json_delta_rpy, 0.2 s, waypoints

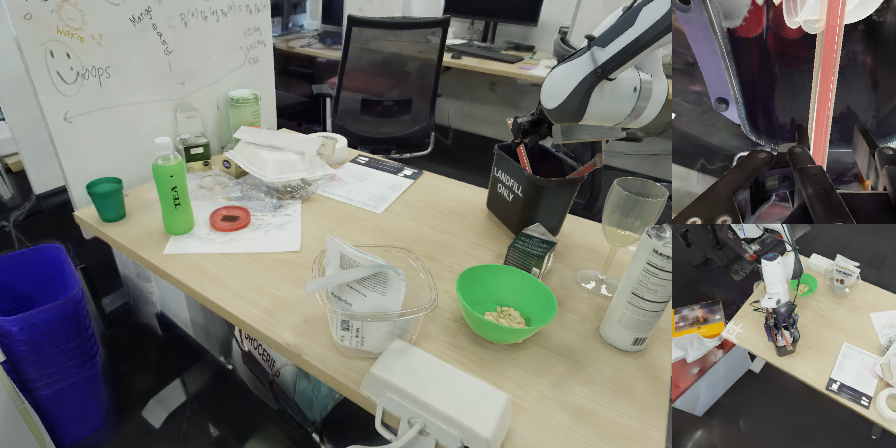R 715 -405 179, 52 -26 -82, 45 89 0, 36. Camera 268 498 533, 65 -54 -54, -62 -78 2

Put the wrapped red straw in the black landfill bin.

{"arm": {"position": {"x": -0.9, "y": 0.7, "z": 3.0}, "rotation": {"roll": 0.0, "pitch": 0.3, "yaw": -0.2}}}
